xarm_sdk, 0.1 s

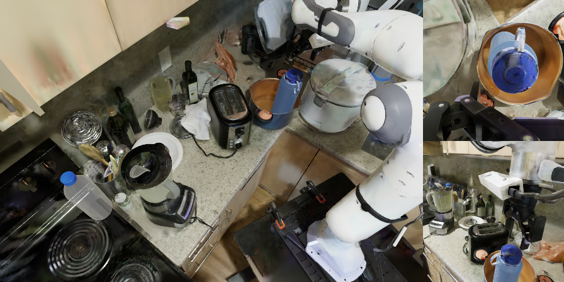R 541 -213 344, -1 0 -100, 19 98 0, 88. Camera 7 495 1032, 48 -27 -84, -50 -87 0
arm.set_servo_cartesian([540.8, -213.3, 344.4, -179.9, -0.4, 169.0])
arm.set_gripper_position(850)

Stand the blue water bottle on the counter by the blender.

arm.set_servo_cartesian([549.3, -210.8, 313.1, -179.8, -0.2, 169.0])
arm.set_gripper_position(846)
